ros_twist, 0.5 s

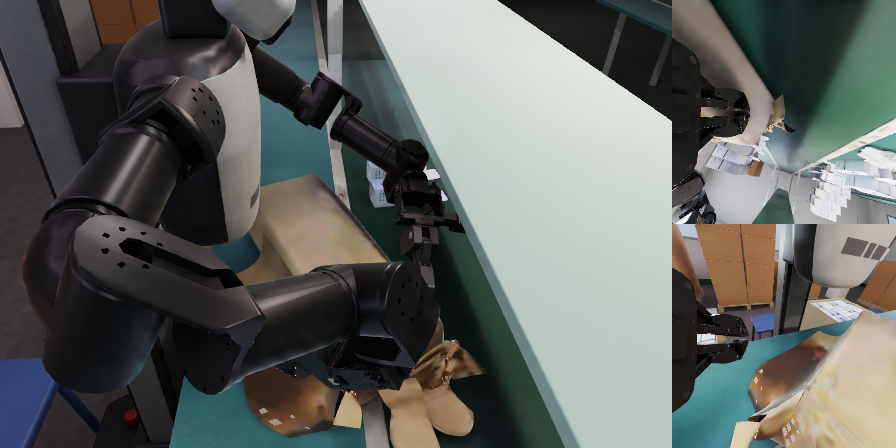R 121 -292 194, -59 50 -63, 63 -21 -75, 3. L 406 -93 90, -4 -84 -54, 20 -53 82, 3. Camera 181 -809 818, 6 81 -58, 100 -7 0

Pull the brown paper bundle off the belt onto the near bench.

right_twist: {linear: {x: 0.000, y: 0.000, z: 0.000}, angular: {x: 0.00, y: 0.00, z: 0.00}}
right_gripper: {position: 0.003}
left_twist: {linear: {x: -0.049, y: -0.020, z: 0.000}, angular: {x: -0.02, y: 0.01, z: -0.11}}
left_gripper: {position: 0.003}
